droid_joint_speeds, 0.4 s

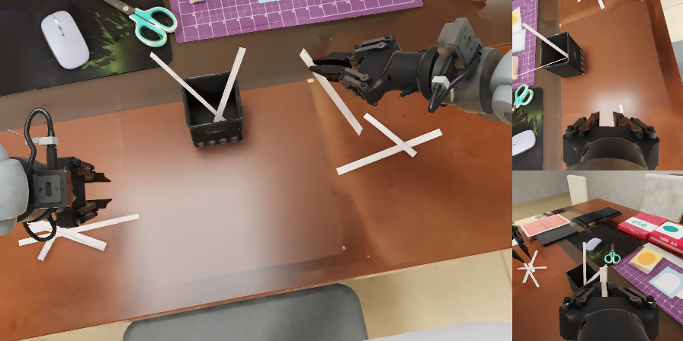R joints 72 32 -141 109 91 12 -17, 504 -164 232, 47 67 -57, 80 -59 -4, 12. L joints 119 51 -50 -116 -53 15 8, 406 161 132, 23 -32 -92, -96 9 -27, 27. Camera 113 -11 1061, 29 -5 -95, -17 -99 0

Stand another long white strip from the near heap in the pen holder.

[-0.13, -0.02, 0.27, 0.05, 0.10, 0.06, 0.09, 1.00, 0.02, 0.18, 0.07, 0.03, 0.13, 0.04, 0.13, 0.69]
